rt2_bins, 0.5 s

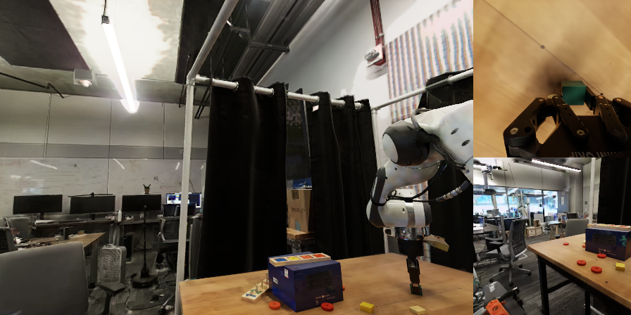R 486 -416 18, 0 0 -100, -52 86 0, 34. Camera -66 501 370, 90 -40 15, -40 -92 -3

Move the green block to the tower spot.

0 128 128 128 128 128 128 254
